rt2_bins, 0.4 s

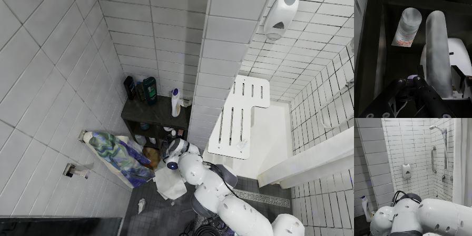R 496 584 -77, 78 22 -59, -28 96 -1, 43. Camera -13 416 1217, 44 13 -89, 29 -96 1

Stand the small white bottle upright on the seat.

0 128 128 129 128 128 128 255
